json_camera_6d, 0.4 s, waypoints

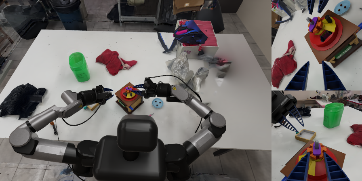R -10 -8 1026, -93 -5 37, 26 -81 52, 29. L -163 17 1017, 63 -14 76, 19 98 2, 26. Camera 1051, 0 -55 -83
{"right": {"position": [-0.010, -0.008, 1.026], "rotation": [-0.274, -0.580, -0.767, 0.257, -0.813, 0.523], "gripper": 0.029}, "left": {"position": [-0.163, 0.017, 1.017], "rotation": [0.750, -0.136, -0.648, 0.194, 0.981, 0.018], "gripper": 0.026}}

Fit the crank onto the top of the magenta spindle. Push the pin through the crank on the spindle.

{"right": {"position": [0.004, -0.006, 1.017], "rotation": [-0.351, -0.543, -0.763, 0.227, -0.839, 0.494], "gripper": 0.028}, "left": {"position": [-0.196, 0.038, 1.017], "rotation": [0.808, -0.051, -0.587, 0.098, 0.994, 0.048], "gripper": 0.026}}
